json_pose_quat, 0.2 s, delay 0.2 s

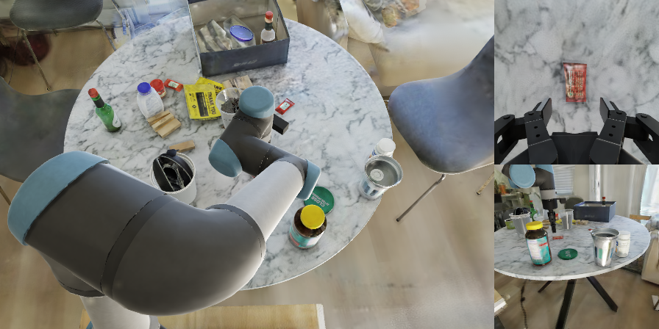R 519 -138 63, 0 0 -100, -63 -78 0, 58. Camera 60 -114 943, 46 0 -89, -1 -100 0
{"arm": {"position": [0.519, -0.138, 0.063], "rotation": [0.001, -0.943, 0.333, -0.002], "gripper": 0.058}}

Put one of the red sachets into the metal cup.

{"arm": {"position": [0.523, -0.140, 0.024], "rotation": [0.002, -0.942, 0.334, -0.002]}}
